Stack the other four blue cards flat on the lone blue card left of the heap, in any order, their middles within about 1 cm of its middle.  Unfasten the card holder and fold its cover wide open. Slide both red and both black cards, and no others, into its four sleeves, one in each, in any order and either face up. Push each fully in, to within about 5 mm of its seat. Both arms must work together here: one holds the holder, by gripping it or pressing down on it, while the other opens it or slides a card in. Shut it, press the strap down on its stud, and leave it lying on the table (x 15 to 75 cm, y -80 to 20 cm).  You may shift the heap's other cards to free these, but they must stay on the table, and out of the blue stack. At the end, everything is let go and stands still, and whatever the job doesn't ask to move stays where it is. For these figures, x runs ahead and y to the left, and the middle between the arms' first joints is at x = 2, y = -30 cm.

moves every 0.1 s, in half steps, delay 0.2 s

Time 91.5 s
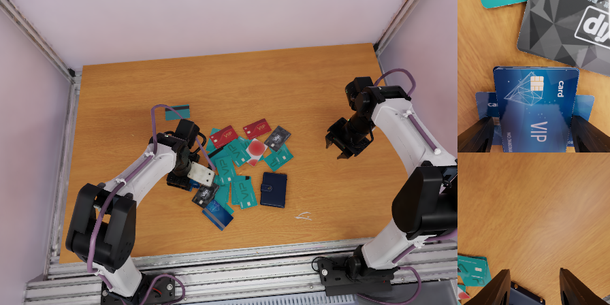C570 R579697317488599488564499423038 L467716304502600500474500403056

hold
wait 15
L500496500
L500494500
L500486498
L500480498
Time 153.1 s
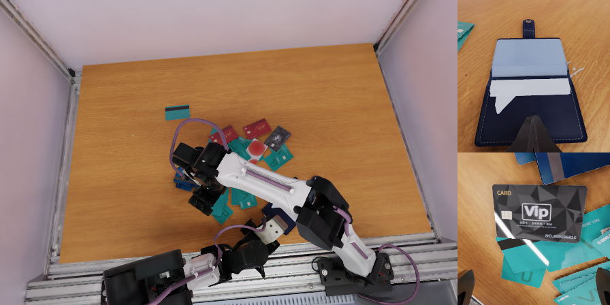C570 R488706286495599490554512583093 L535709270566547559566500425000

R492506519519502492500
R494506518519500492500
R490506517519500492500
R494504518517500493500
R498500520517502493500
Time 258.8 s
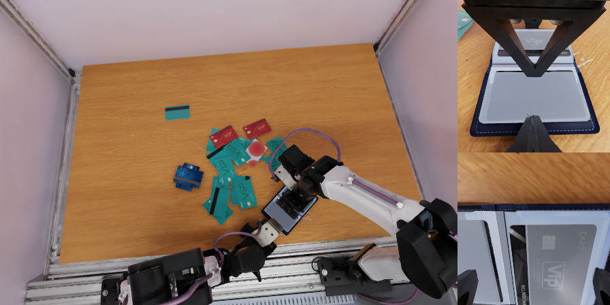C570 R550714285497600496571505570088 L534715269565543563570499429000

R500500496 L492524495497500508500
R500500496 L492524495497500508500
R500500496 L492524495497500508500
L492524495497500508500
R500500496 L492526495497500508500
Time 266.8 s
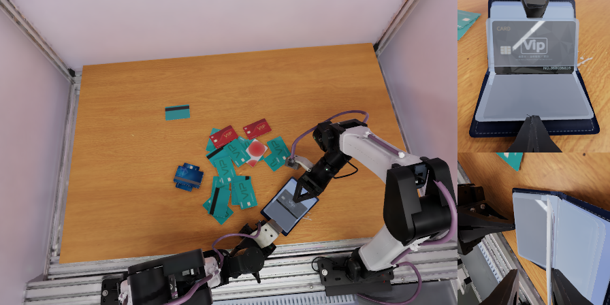C570 R549703283449571451551570549025 L533715269565543563570499429000

R485496487487500509500 L496524500495502508500
R485496487489500509500 L496524500495502508500
R485496487489500509500 L496524498495502508500
R485496487489500509500 L496524498495502508500
R485496487489500509500 L496524500495502508500
R487492487489500509500 L496524500495502508500
R487490489489500509500 L496524500495502508500
R485486485489500509500 L496524498495502508500
R481482482489500509500 L496524500495502508500
R476480478489500509500 L496524500495502508500
R472476474489500509500 L496524498495502508500
R467474467489500509500 L496524498495502508500
R461472463489500509500 L496524500495502508500
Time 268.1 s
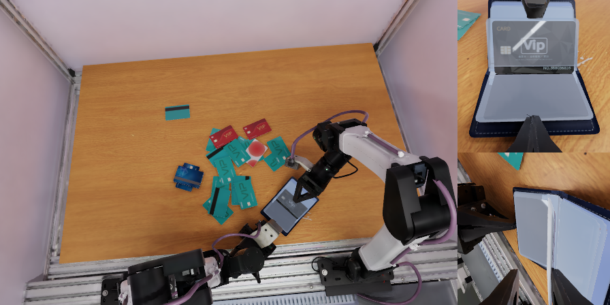C570 R549703283449571451551571549025 L533715269565543563570499429000

R457476460489500509500 L496524500495502508500
R457482460489502511500 L496524498495502508500
R455490460487502511500 L496524498495502508500
R455498460487502513500 L496524498495502508500
R459502462485502513500 L496524500495502508500
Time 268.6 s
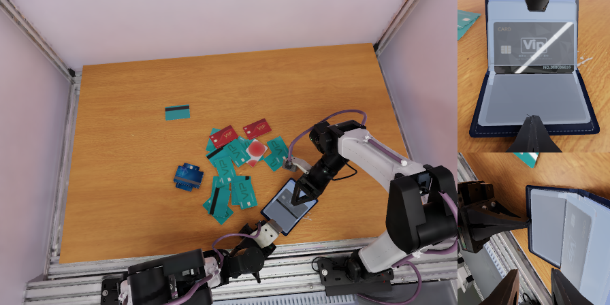C570 R546700280451572451552569550025 L533715269565543563570499429000

R461506467487502513500 L496524500495502508500
R465514469487502511500 L496524500495502508500
R466518471487502509500 L496524498495502508500
R466524471487502509500 L496524500495502508500
R466528473487502509500 L496524498495502508500
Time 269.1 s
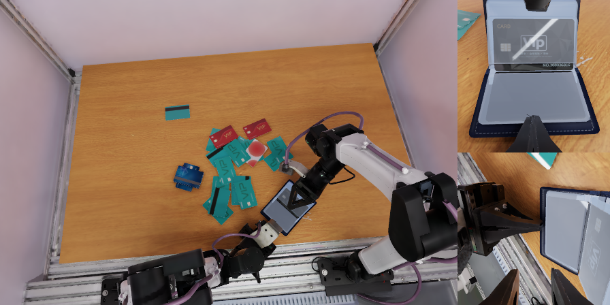C570 R543698278450571451551570550025 L533715269565543563570499429000

R468532473487502509500 L496524500495502508500
R470532473487500509500 L496524500495502508500
R472532476487500511500 L496524500495502508500
R472534476485498511500 L496524500495502508500
R474534476485498511500 L496524498495502508500
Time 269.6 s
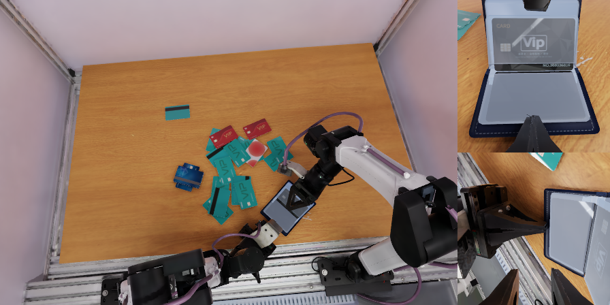C570 R542698277449572452552570550025 L533715269565543563570499429000

R474534476485498511500 L496524498495502508500
R474534476485498511500 L496524500495502508500
R474534476485498511500 L496524500495502508500
R474534476487498511500 L496524500495502508500
R474534476487498511500 L496524500495502508500
R474534476487498509500 L496524500495502508500
R474534476487498509500 L496524500495502508500
R474534476487498509500 L496524500495502508500
R474534476487498509500 L496524498495502508500
R500500500500500500500 L496524498495502508500
L496524500495502508500
R504494502 L496524500495502508500
R504496502 L496524500495502508500
R502496502 L496524500495502508500
R511496511507498491500 L496524500495502508500
R519494518516498481500 L496524500495502508500
R528496528527498470500 L496524500495502508500
R533496537535500465500 L496524500495502508500
R536498547541502463500 L496524500495502508500
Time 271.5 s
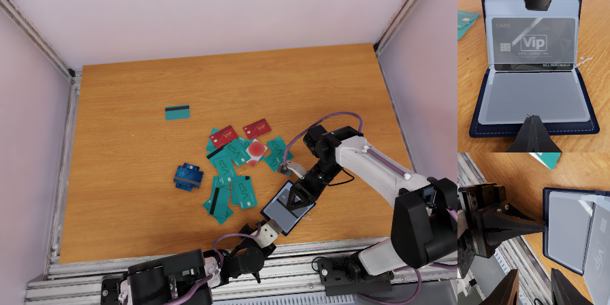C570 R543698277452574452553568551025 L533715269565543563570499429000

R537502557543502466500 L496524498495502508500
R535510559541504467500 L496524500495502508500
R533512559539504471500 L496524500495502508500
R529514557536504475511 L496524500495502508500
R526516550534504479511 L496524500495502508500
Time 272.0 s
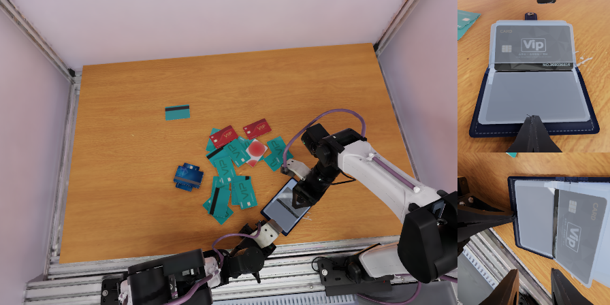C570 R549700280470588465564546561025 L533715269565543563570499429000

R522522544532502481518 L496524500495502508500
R521526536530502480511 L496524500495502508500
R517528536528504482517 L496524500495502508500
R513526535527504484511 L496524500495502508500
R509526535527504486517 L496524500495502508500
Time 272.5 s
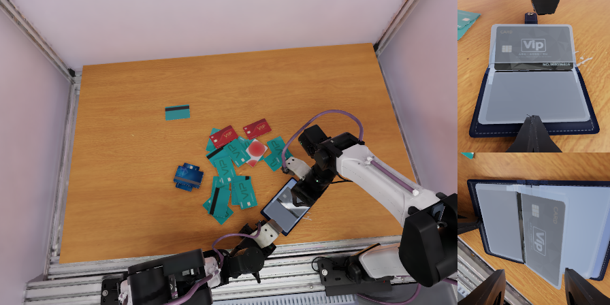C570 R552705283480594474567533566049 L533715269565543563570499429000

R507524535525504488511 L496524500495502508500
R505518533523504492507 L496524500495502508500
R505514533523506492506 L496524500495502508500
R503512530521506492506 L496524498495502508500
R502512528521506492500 L496524500495502508500
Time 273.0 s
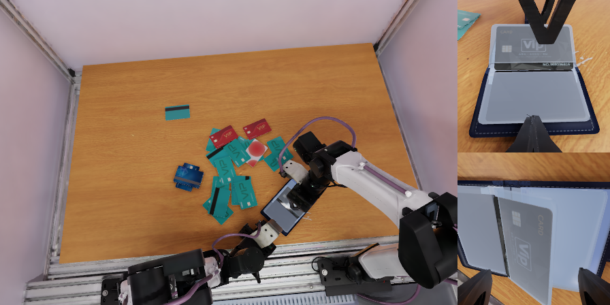C570 R553710284485597480569525568068 L533715269565543563570499429000

R502510528521504492500 L496524500495502508500
R504510528521504492500 L496524500495502508500
R504506528519506494500 L496524500495502508500
R506502527516506495500 L496524500495502508500
R506502527514506497500 L496524498495502508500
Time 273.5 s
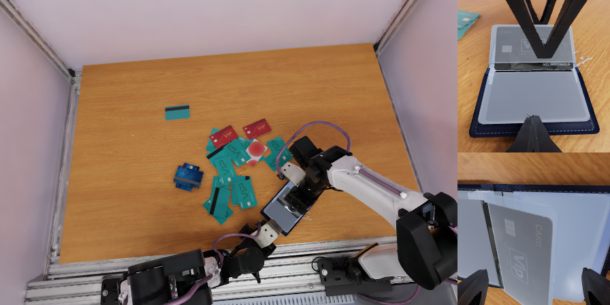C570 R553713284489598483569520570071 L533715269565543563570499429000

R506500527514504497500 L496524500495502508500
R506500527512504497500 L496524500495502508500
R506500527512504497500 L496524500495502508500
R504500524512504497500 L496524500495502508500
R502500522512504499500 L496524500495502508500
R501500516508502499500 L496524500495502508500
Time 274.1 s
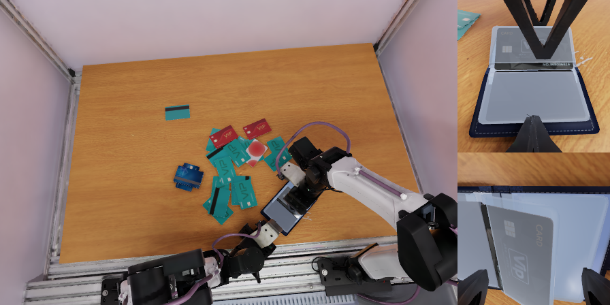C570 R553713284490598485570518569071 L533715269565543563570499429000

R501496506 L496524498495502508500
R500494500 L496524500495502508500
R498494496 L496524500495502508500
R498494496 L496524498495502508500
R498494496 L496524500495502508500
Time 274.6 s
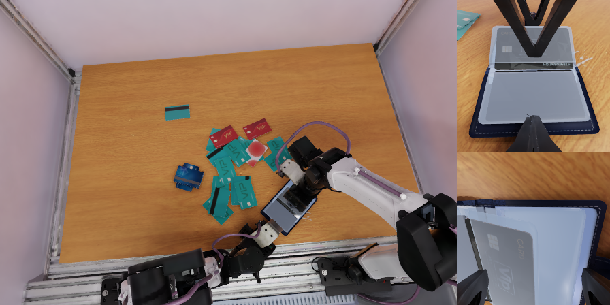C570 R553714287491599490571513570071 L533715269565543563570499429000

R498494498 L496524500495502508500
R498494498 L496524500495502508500
R498496500 L496524500495502508500
L496524500495502508500
L496524500495502508500
R498498504 L496524500495502508500
R498498504 L496524500495502508500
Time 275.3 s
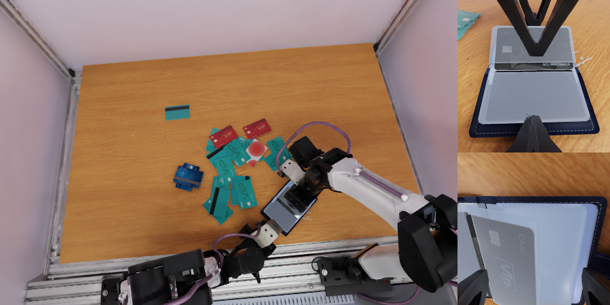C570 R553714287491599490571514569071 L533715269565543563570499429000

L496524500495502508500
L496524498495502508500
L496524500495502508500
L496524500495502508500
R498490500489496511495 L496524500495502508500
R498478502478494524495 L496524500495502508500
R498474502467494533494 L496524498495502508500
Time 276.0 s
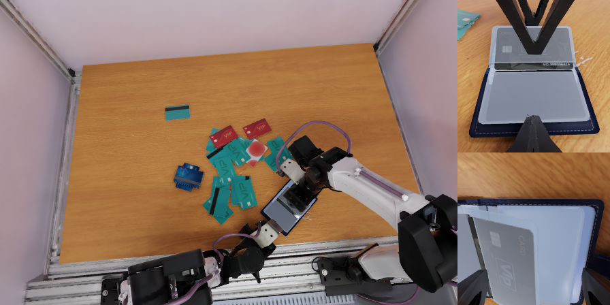C570 R553713287490599490571514569071 L533715269565543563570499429000

R497482492459492539494 L496524500495502508500
R494498475452488540494 L496524500495502508500
R491502467450486542494 L496524500495502508500
R487502469452488544494 L496524500495502508500
R484500471454488546494 L496524500495502508500
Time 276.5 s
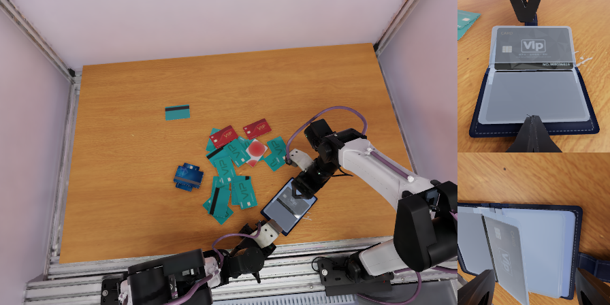C570 R554709291471592472567540563060 L533715269565543563570499429000

R480500470456490546494 L496524500495502508500
R481500468456492546494 L496524500495502508500
R477496466467494537494 L496524500495502508500
R477494466476494528494 L496524500495502508500
R477488464484494519494 L496524500495502508500
